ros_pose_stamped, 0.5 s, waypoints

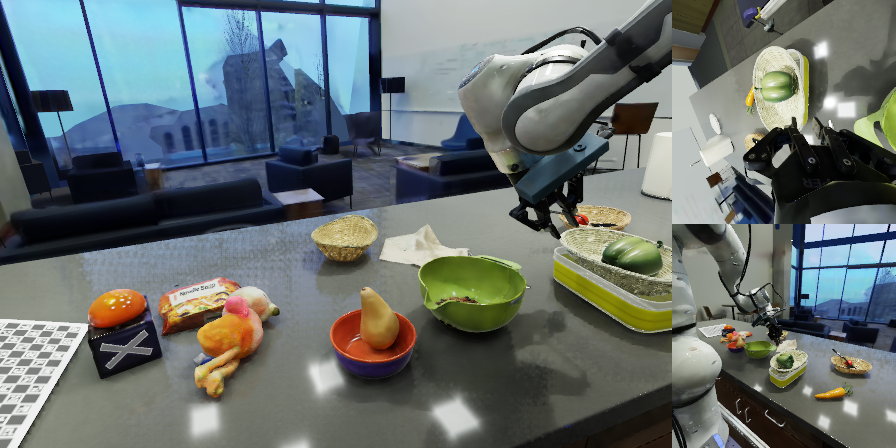R 445 -8 158, -14 -56 -81, 23 78 -58, 34. Camera -15 607 422, 89 -31 -34, -35 -94 -5
pose: {position: {x: 0.4445, y: -0.0085, z: 0.1584}, orientation: {x: -0.132, y: -0.943, z: 0.303, w: 0.031}}
gripper: {position: 0.0344}

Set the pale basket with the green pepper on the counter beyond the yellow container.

pose: {position: {x: 0.4344, y: -0.0409, z: 0.0973}, orientation: {x: -0.143, y: -0.944, z: 0.293, w: 0.046}}
gripper: {position: 0.0348}
